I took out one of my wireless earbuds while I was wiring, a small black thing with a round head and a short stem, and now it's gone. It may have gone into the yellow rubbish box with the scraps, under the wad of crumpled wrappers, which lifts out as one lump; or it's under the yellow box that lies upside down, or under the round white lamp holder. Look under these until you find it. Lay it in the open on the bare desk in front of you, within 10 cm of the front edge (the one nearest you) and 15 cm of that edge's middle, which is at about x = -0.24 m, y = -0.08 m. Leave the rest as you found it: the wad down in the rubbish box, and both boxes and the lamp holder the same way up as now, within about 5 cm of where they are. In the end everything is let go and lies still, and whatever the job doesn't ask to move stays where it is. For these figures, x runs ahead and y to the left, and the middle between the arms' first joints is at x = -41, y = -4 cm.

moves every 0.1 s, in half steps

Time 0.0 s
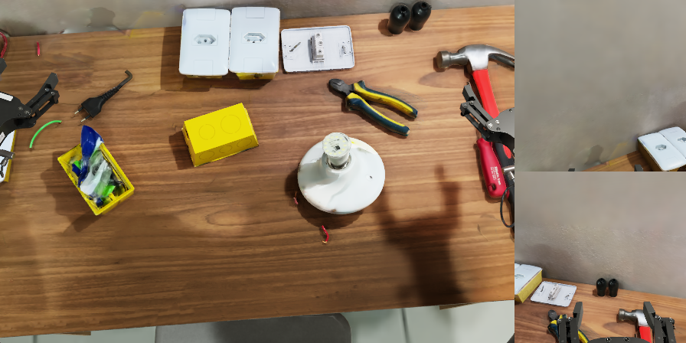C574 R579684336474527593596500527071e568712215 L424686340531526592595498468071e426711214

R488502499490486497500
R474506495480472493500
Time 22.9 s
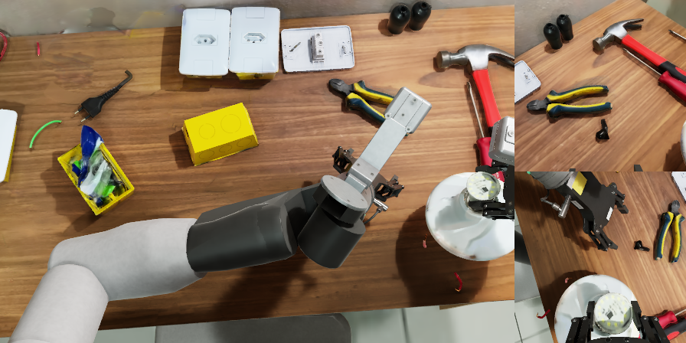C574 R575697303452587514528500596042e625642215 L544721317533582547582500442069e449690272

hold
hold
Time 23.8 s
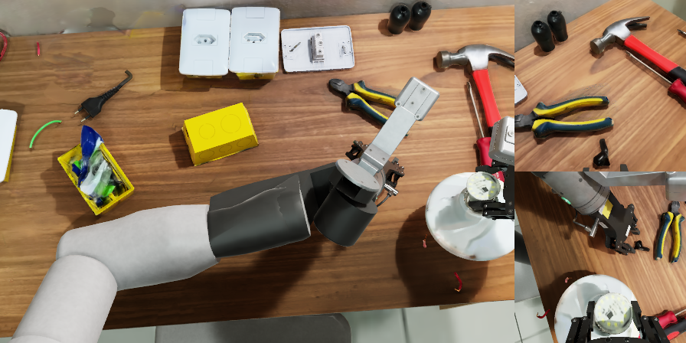C574 R575697303452587514528500596042e625642215 L551732326534582547581499442037e452687275

L511532523
L511524515
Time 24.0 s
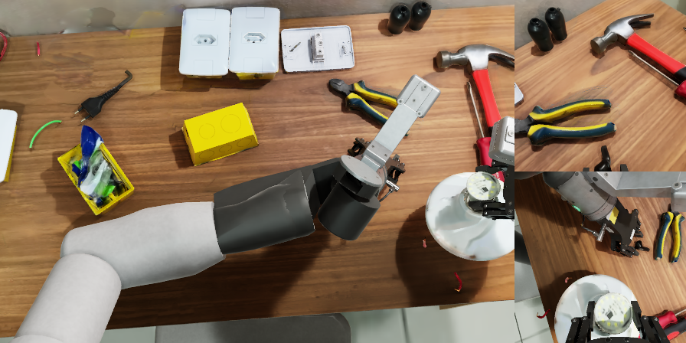C574 R575697303452587514528500596042e625642215 L552735328534582547581500442037e454686275

L507518512
L504508506
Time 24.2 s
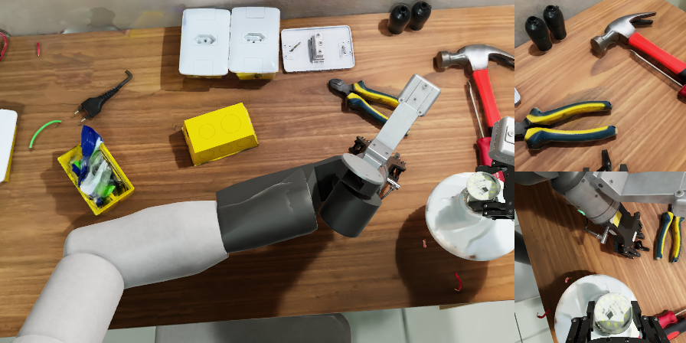C574 R575697303452587514528500596042e625642215 L553736328534582547581500442037e455686275

Le500490508
Le500490508
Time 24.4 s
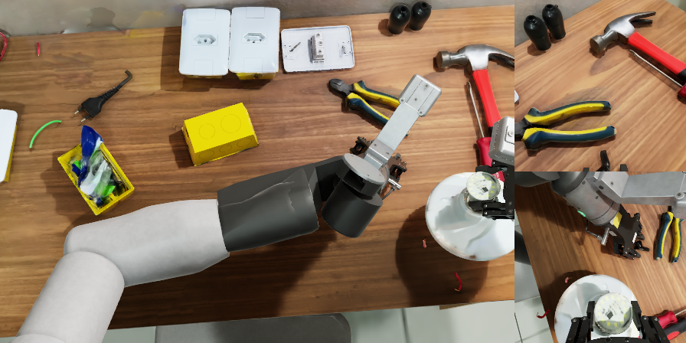C574 R575697303452587514528500596042e625642215 L553736328534582547581500442037e455685276

hold
hold
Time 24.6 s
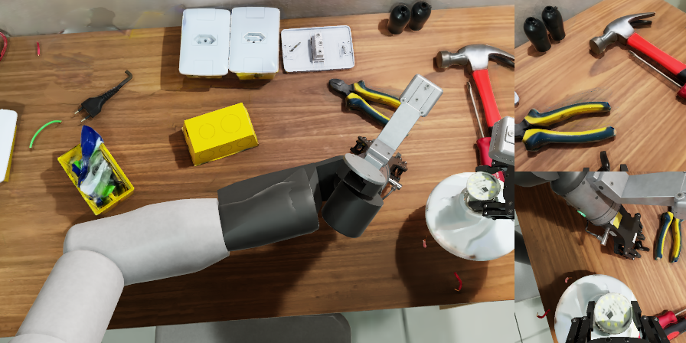C574 R575697303452587514528500596042e625642215 L553736328534582547581500442037e455685276

hold
L498502502500498500495
L498500500500498500495
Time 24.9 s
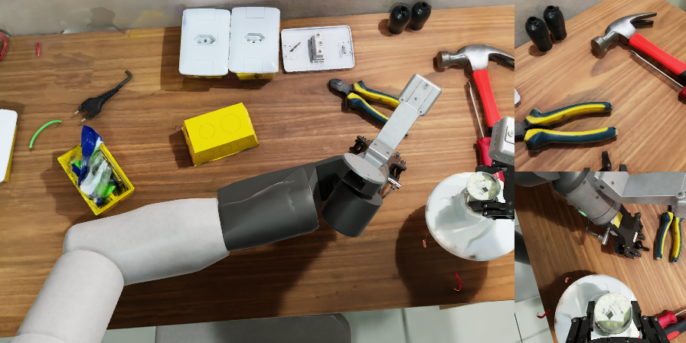C574 R575697303452587514528500596042e625642215 L553736329533582547582500442034e455685276

L500500500500500500495
L502500498500500500495
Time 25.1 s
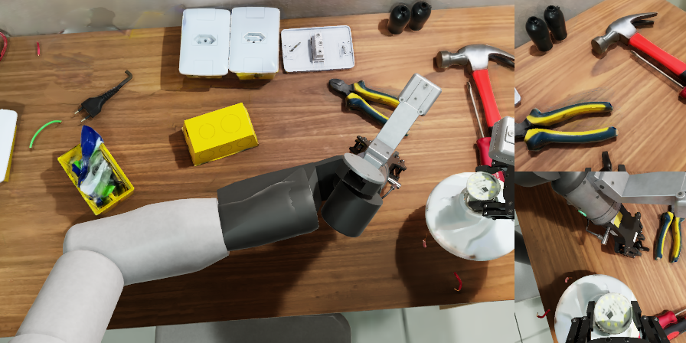C574 R575697303452587514528500596042e625642215 L553736329533582547582500442031e455685276

L500500498500500500495
L500500498500500500495
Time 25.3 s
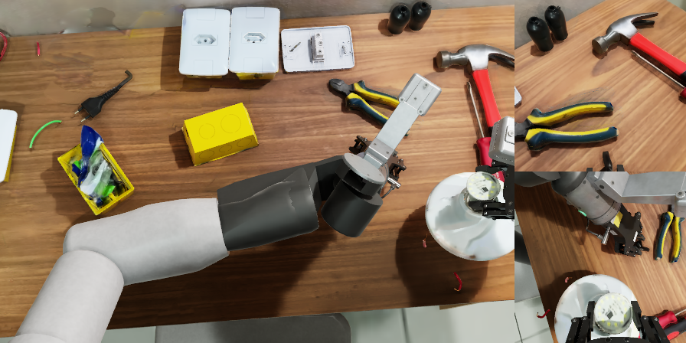C574 R575697303452587514528500596042e625642215 L553736329533582547582500443028e455684276

L502500498500500500495e499488510
L500500500500500500495e497486510
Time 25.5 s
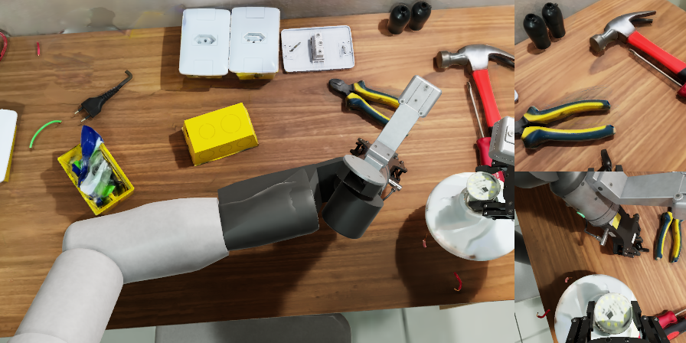C574 R575697303452587514528500596042e625642215 L553736328533582547582499442024e455684277

L496496506502500502495
L498500502500500500495
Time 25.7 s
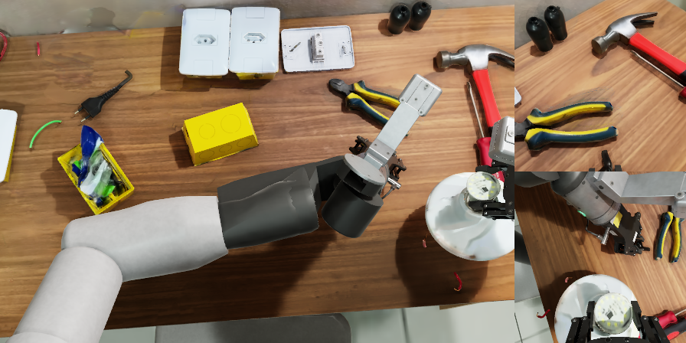C574 R575697303452587514528500596042e625642215 L553736329533582547582500442023e454683277

L493480486500500500495
L483458475500500500495
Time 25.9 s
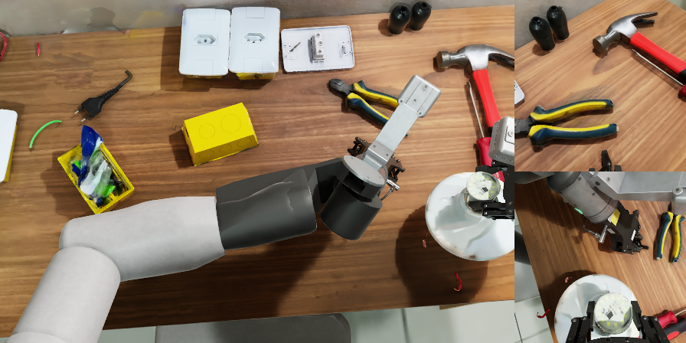C574 R575697303452587514528500596042e625642215 L551734327532582547582501443022e453683277

L480440465500502498508
L476434461e469484516
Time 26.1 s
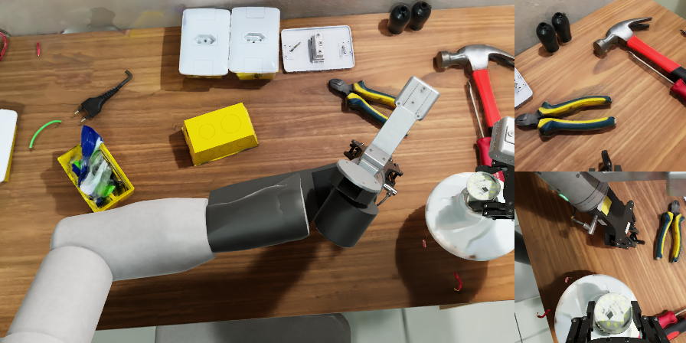C574 R575697303452587514528500596042e625642215 L549728323533582547582500443022e451683278

L489460475e481482515
L498484496
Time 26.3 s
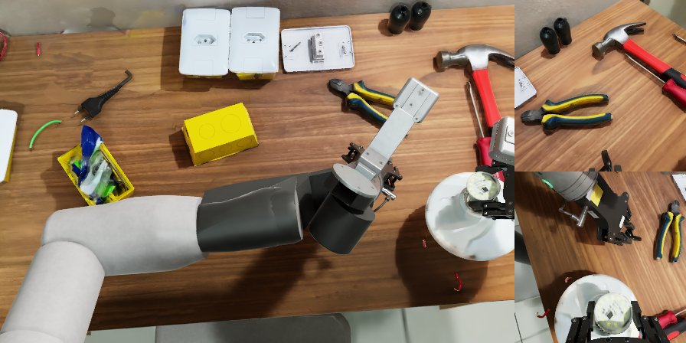C574 R575697303452587514528500596042e625642215 L548724322533582547582500442022e449682279

hold
hold
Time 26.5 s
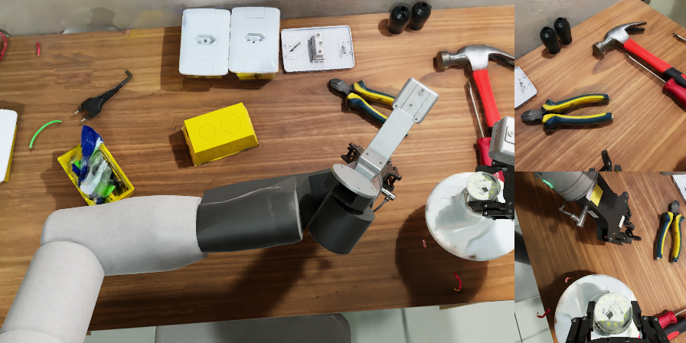C574 R575697303452587514528500596042e625642215 L548724322533582547582500442022e449682279

hold
hold
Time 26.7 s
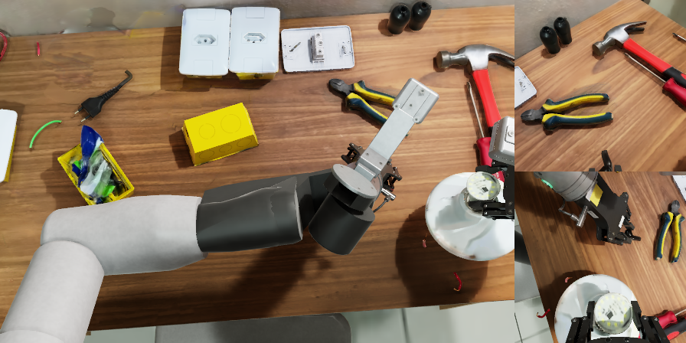C574 R575697303452587514528500596042e625642215 L548724322533582547582500442022e449682279

hold
hold
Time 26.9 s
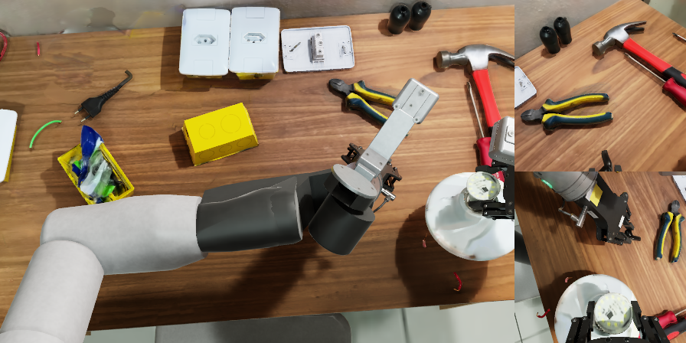C574 R575697303452587514528500596042e625642215 L548724322533582547582500442022e448681279

hold
L484486473500506500500
L471472445500512500500
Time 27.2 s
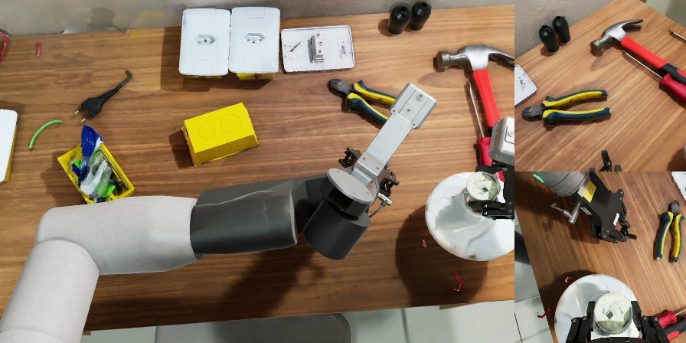C574 R575697303452587514528500596042e625642215 L546722318534582546580500440022e446682279

L457470416500518500500
L448474399500522500500e424482508
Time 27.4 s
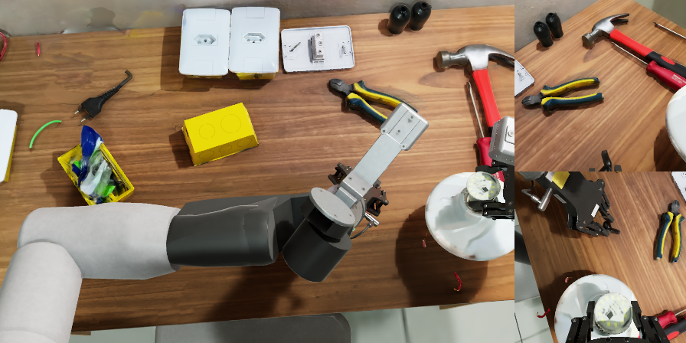C574 R575697303452587514528500596042e625642215 L541719309538582543576500435022e440681279

L442488391500524500500e418474508
L438494395502524500500
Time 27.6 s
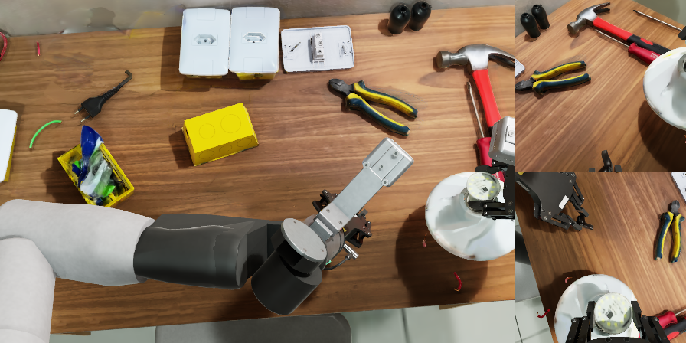C574 R575697303452587514528500596042e625642216 L535718298541582540570500428022e431679280

R469502512 L440518393500524500500
R439506525 L442536393500524500500e427498478
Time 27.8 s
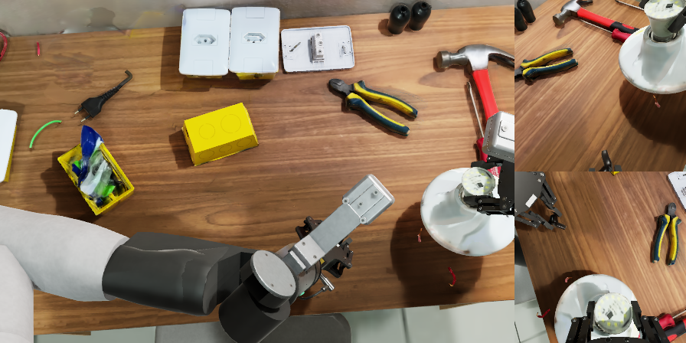C574 R571698305452587515529499596042e625642218 L530720287545581537564500423022e424680277

R406510533 L453558412498518502500e441500477
R390512542 L465568442498512502500
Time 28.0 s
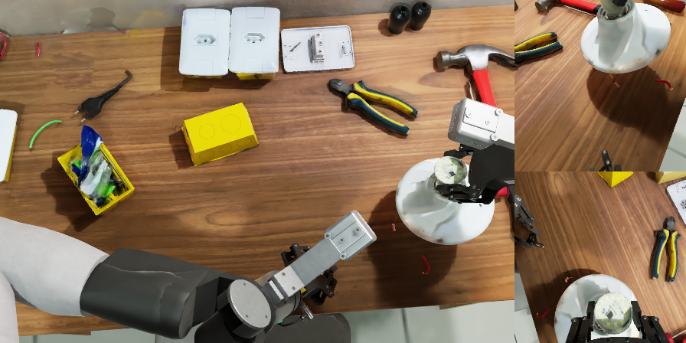C574 R565698308452586515529499596042e625641223 L526724281547581535560501420022e419679276

R380510543 L480564467498506502500
R382512542 L489554483
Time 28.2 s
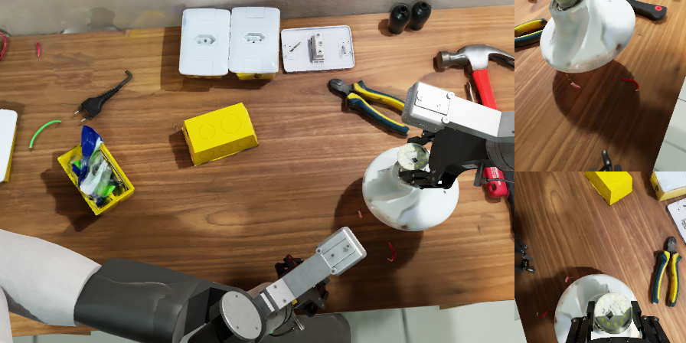C574 R550699315452586515529500596042e623640236 L524731277548581534557500418022e416681273

R384514542 L496538494
R386514544e458524604 L496530496
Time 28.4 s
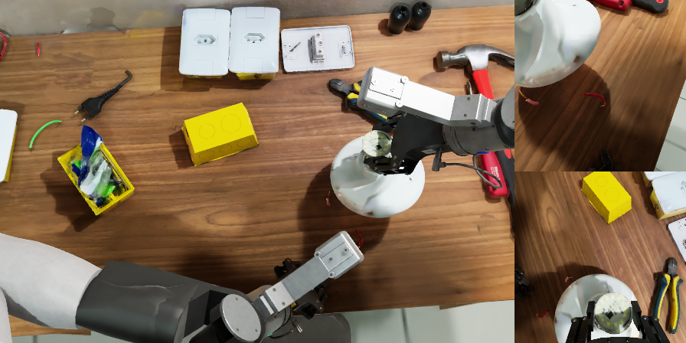C574 R539700320452587515529499596042e619641246 L524734277547581533557500418022e416682272

R417538529e464536574 L498516500
R445564513 L498508500
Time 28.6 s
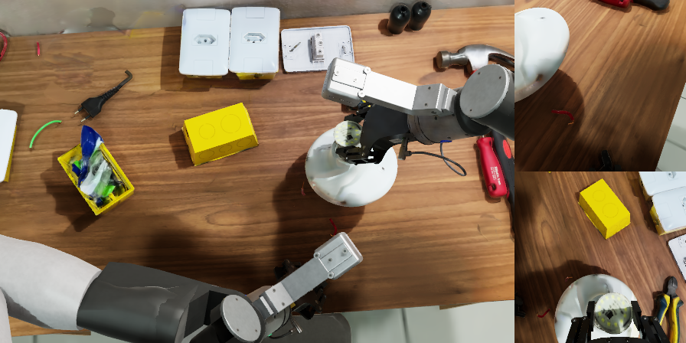C574 R531704323452586515528499596042e616644252 L524736277547582533557500418022e416682272

R478566501
R492552496
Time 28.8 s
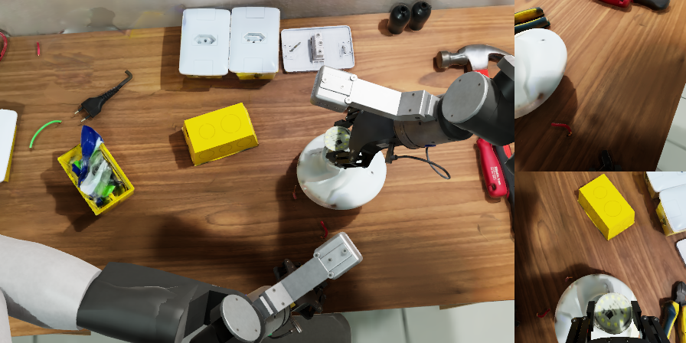C574 R529710323452586514528499596042e615646254 L524736277547582533557500418022e416682272

R500538496
R502528496
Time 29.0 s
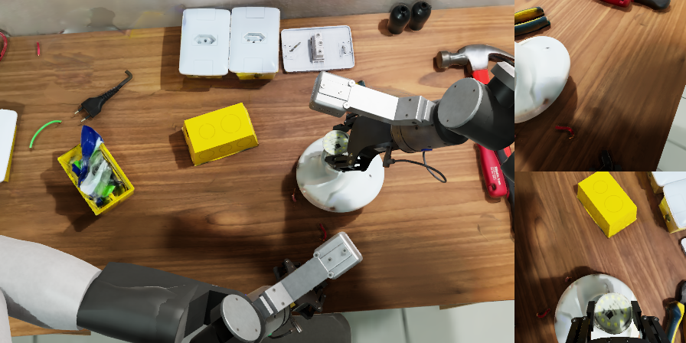C574 R529714323452587514528500596042e615647254 L524736277547582533557500418022e416682272

R500514498
R500506498
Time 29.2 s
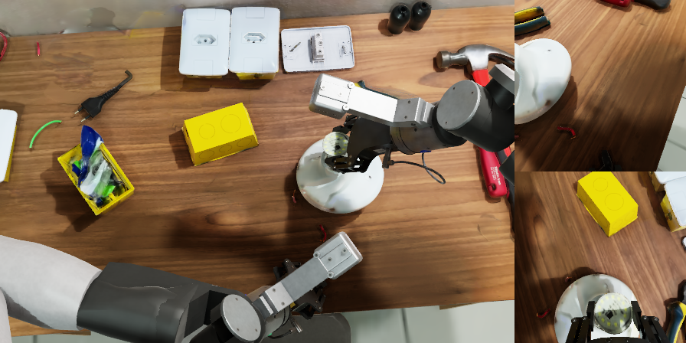C574 R529715323452587514528500596042e615647254 L524736277547582533557500418022e416682272

hold
hold
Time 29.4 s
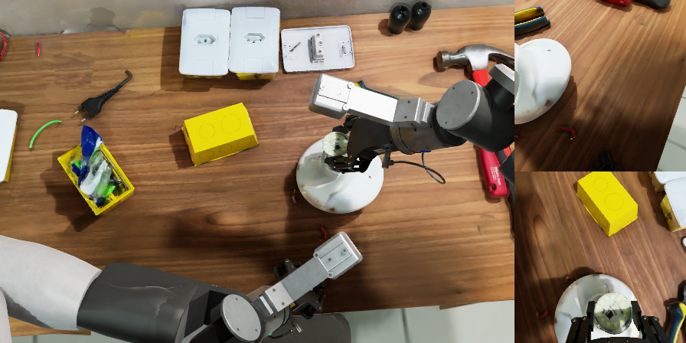C574 R529715323452587514528500596042e615647254 L524736277547582533557500418022e416682272

R500500498500500500530 L500498500500500500540
R500500498500500500530 L500498500500500500540
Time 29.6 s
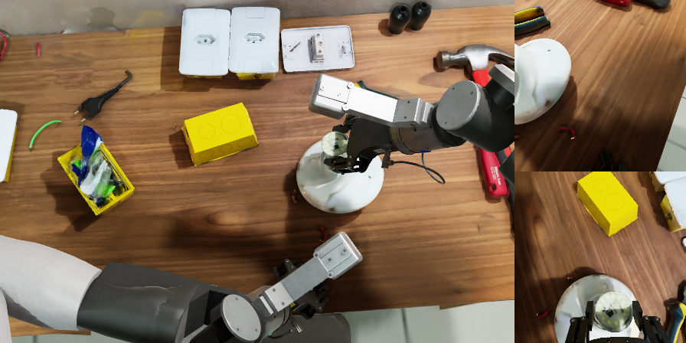C574 R529715323452587514528500596054e615647254 L524736277547582533557500418044e416682272

R500498498498500500525 L500496500500502500536
R502496500498500500507 L500494500500502500517
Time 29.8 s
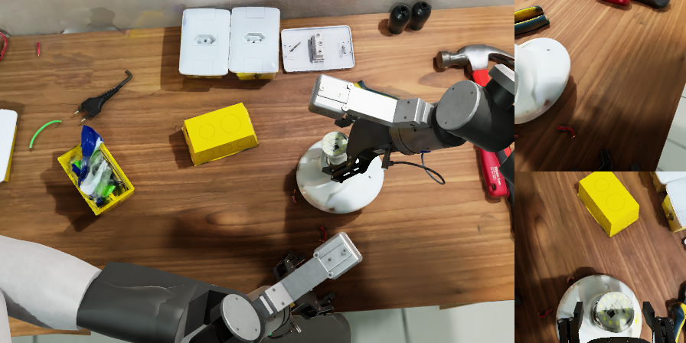C574 R529715323452587514528500596069e615647254 L524736277547582533557500418066e416682272

R502474502 L494482494500500500506
R502476502 L494484494
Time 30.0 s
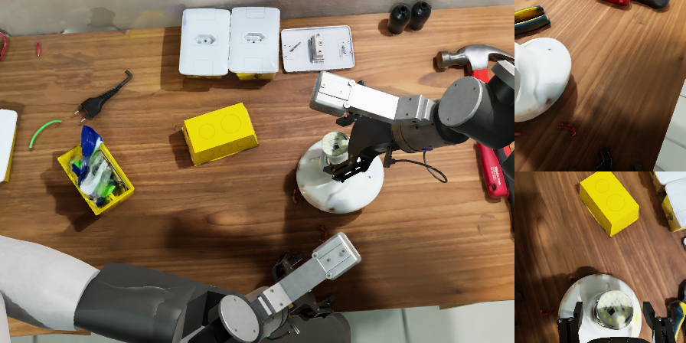C574 R529712323452587513528501596070e615647255 L523735276547582533557500418069e415682272

R500486502 L498492498
hold
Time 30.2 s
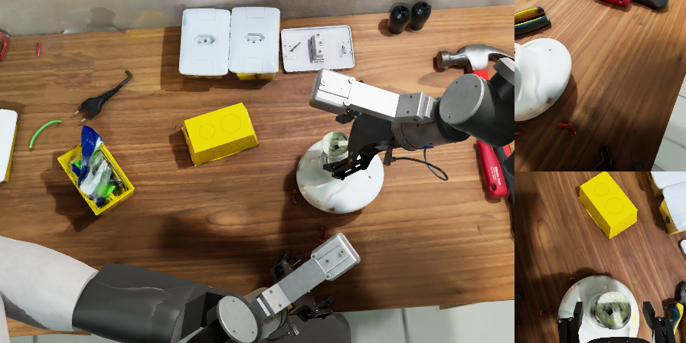C574 R529711323452587513527500596070e615646255 L523734276547582533557500418069e415682272

hold
L502496500
L502496500
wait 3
R506466500 L500474506498512502500
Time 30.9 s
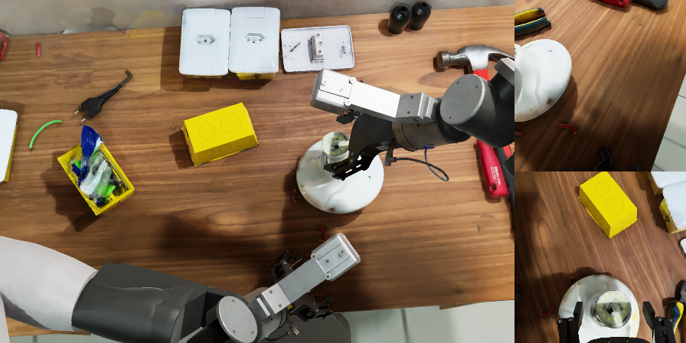C574 R529711323452587513528501596070e615646254 L523734276547582533557500418069e415682272

R510430497 L501450512494522506500
R516420501 L486436531498534506500
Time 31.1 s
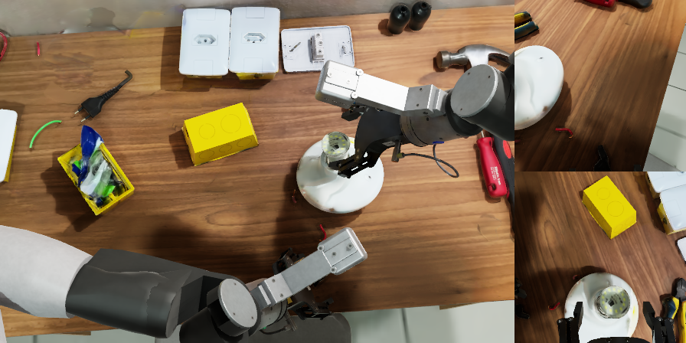C574 R530705322452587512528502596070e615644254 L523730275547584526550499413069e414677275

R520428499 L472436534500544506500
R514460501 L466452534502534506500
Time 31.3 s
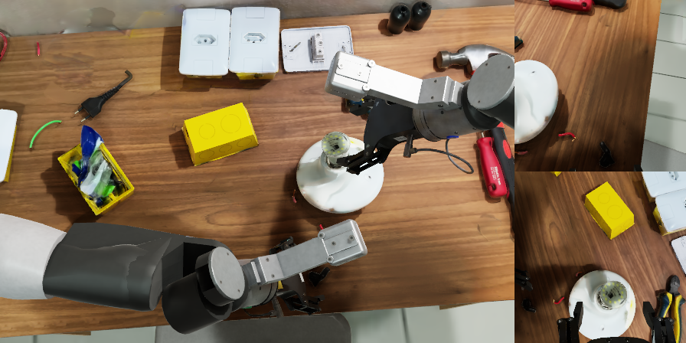C574 R532698321452587512528502596070e616642252 L520724277549586516533498406069e409669277

R504486506 L476462529502524504500
L487482517500510502500
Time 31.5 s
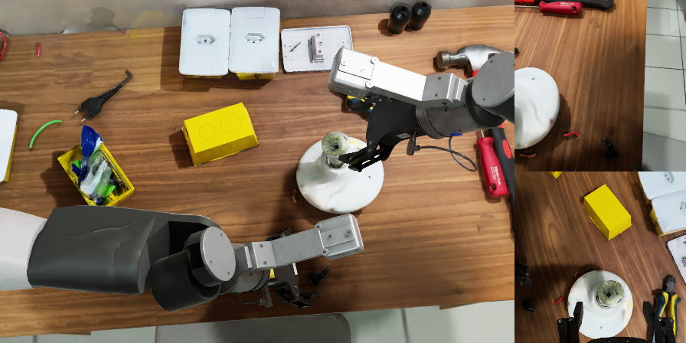C574 R533696322452587513528501596070e617641252 L518720279550586511523498403069e406664277

L495494516e496476506
L498502504e500484506
